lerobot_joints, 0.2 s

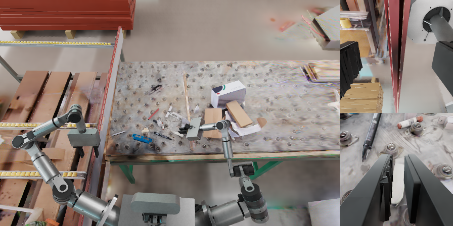R joints 140 -82 -78 -73 57 92 -50, 493 -102 62, 18 72 -67, 97 -24 0, 12. L joints 5 23 -33 -105 -129 112 -73, 252 411 186, -43 -4 -90, 7 -100 1, 71. Camera -106 -36 1238, 53 1 -85, 5 -100 2
{"right_j1.pos": 139.7, "right_j2.pos": -81.7, "right_j3.pos": -78.5, "right_j4.pos": -72.9, "right_j5.pos": 56.6, "right_j6.pos": 92.0, "right_j7.pos": -49.9, "right_grip.pos": 16, "left_j1.pos": 5.5, "left_j2.pos": 23.2, "left_j3.pos": -32.7, "left_j4.pos": -104.7, "left_j5.pos": -129.5, "left_j6.pos": 111.6, "left_j7.pos": -73.0, "left_grip.pos": 99}

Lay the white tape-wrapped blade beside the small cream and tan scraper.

{"right_j1.pos": 140.0, "right_j2.pos": -82.1, "right_j3.pos": -79.1, "right_j4.pos": -72.9, "right_j5.pos": 55.2, "right_j6.pos": 91.7, "right_j7.pos": -48.5, "right_grip.pos": 50, "left_j1.pos": 5.5, "left_j2.pos": 23.2, "left_j3.pos": -32.7, "left_j4.pos": -104.7, "left_j5.pos": -129.5, "left_j6.pos": 111.6, "left_j7.pos": -73.0, "left_grip.pos": 99}
